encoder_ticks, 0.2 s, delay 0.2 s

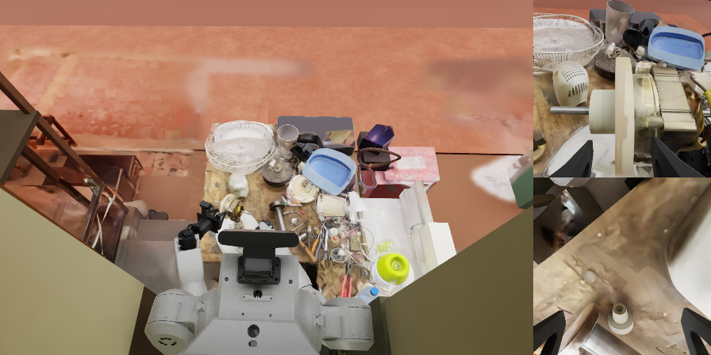R joints -4 -1 31 80 96 24 88, 434 -19 65, -2 -15 -99, 58 80 -13, 89. L joints -18 -2 14 -124 -8 44 47, 477 202 353, 76 -48 -44, -43 -88 22, 44. Camera -106 -38 1623, 51 3 -86, 2 -100 -2
2003,2041,2399,2957,3138,2323,3044,89,1842,2025,2206,637,1956,2549,2578,44

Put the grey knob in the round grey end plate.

1989,2035,2422,2955,3240,2326,3040,90,1842,2025,2206,637,1956,2549,2578,44
